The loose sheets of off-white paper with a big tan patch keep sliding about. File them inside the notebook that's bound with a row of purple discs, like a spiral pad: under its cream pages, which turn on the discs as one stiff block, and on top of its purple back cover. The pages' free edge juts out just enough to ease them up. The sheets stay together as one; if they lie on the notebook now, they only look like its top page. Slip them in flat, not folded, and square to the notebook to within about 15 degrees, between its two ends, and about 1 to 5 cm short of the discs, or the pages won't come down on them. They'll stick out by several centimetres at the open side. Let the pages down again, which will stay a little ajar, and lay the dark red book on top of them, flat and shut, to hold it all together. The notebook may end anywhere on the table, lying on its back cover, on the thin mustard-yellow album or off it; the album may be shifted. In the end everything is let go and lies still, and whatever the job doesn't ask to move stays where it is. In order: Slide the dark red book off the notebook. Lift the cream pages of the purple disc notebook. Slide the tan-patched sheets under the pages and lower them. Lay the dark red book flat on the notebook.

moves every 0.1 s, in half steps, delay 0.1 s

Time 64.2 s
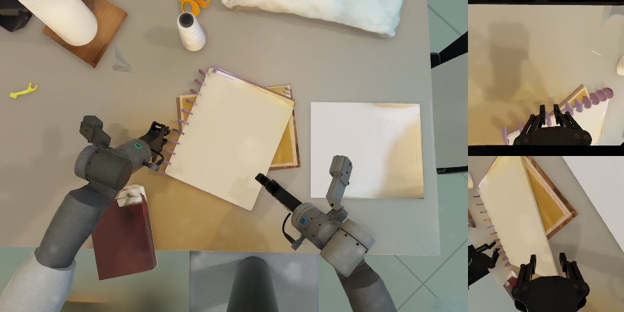C584 R506709255452577542559564450045e570663153 L449712282515592536535461585017e401656189

R498506500e510500505 L517504493
R500504500e510500505 L519502492e487488509
R500504500 L515502493e483484511
R500506500 L510500495
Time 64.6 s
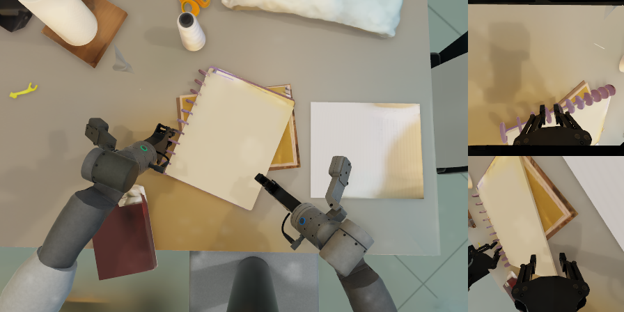C584 R506710255452577542559564450045e571663153 L452713281515592536534461585017e400655190

R500508500 L513500493
R502508498 L513502493
R502508496 L511504493
R502508496 L507504495e493494505
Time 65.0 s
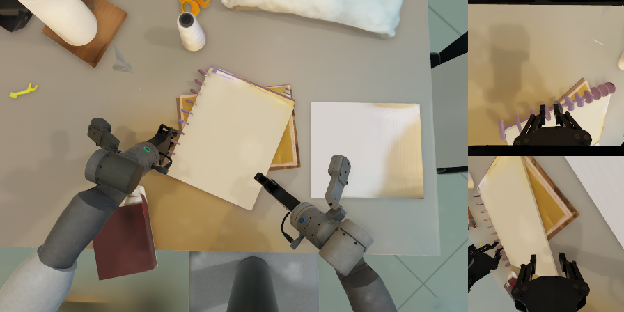C584 R506710255451576542558565451044e571663153 L453712281515592537535461585017e399654190

R502508496 L507502495e493492505
R502508496 L505502494
R502508496 L504502496
R502508496 L504502496
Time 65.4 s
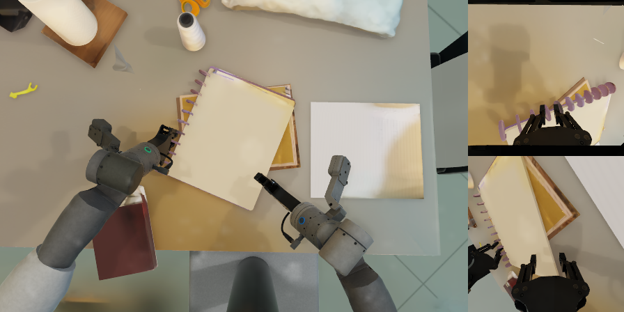C584 R506710255451576542558565451044e571663153 L453713281515592536535461585017e398653191

R502508496 L504502496
R502508496 L504502496
R502508496 L504502496
R502508496
R502508496
R502508496
R502508496
R502504498
R500500500498498500500
R496502502
R494502503
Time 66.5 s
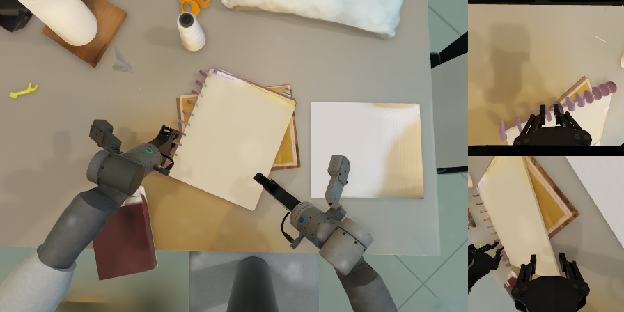C584 R505710255451577541559564451044e571663154 L454713280515592536535461585017e399653191

R490502503
R490502503
R492498503
R496496502
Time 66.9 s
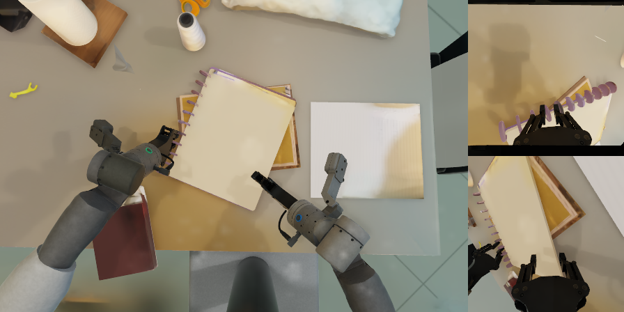C584 R504710256451577541559564451044e570664155 L454713280515592536535461585017e399653191

R496492502502500502500
R494488501
R494482501509500509500
R492478503513500515500e524488480
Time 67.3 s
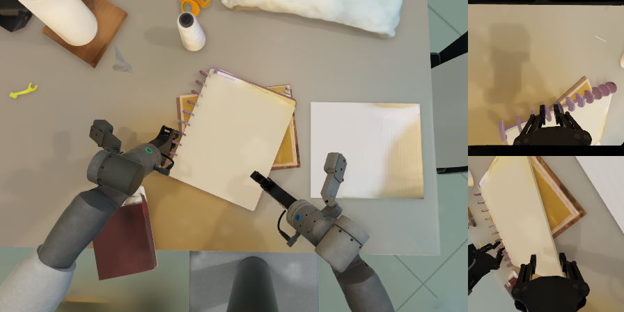C584 R504709256450576542558565451045e570663154 L454713280515592536535461585017e399653191

R492476499518500524500
R492474499524500528500
R497484494524498528500
R499490492522498528500
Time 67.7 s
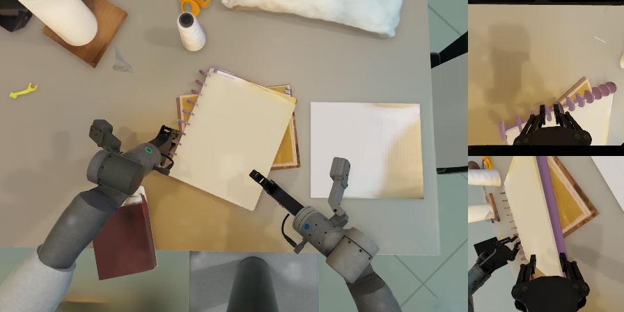C584 R502704257437556554543583464046e576659148 L454713280515592536535461585017e399653191

R499492494522500528500
R495494493522500528500
R492498497514500519500
R488500499509500511500
